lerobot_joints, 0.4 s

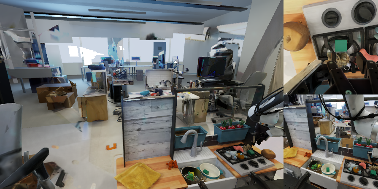R joints -42 64 8 -75 -6 145 -33, 620 -429 126, 13 -1 -99, 2 100 -1, 41. Camera -41 463 711, 95 -13 -28, -14 -99 0
{"j1.pos": -41.9, "j2.pos": 64.2, "j3.pos": 8.1, "j4.pos": -74.8, "j5.pos": -6.0, "j6.pos": 145.4, "j7.pos": -33.0, "grip.pos": 45}

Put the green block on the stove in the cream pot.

{"j1.pos": -39.5, "j2.pos": 74.0, "j3.pos": 6.2, "j4.pos": -64.8, "j5.pos": -6.6, "j6.pos": 146.5, "j7.pos": -32.6, "grip.pos": 44}
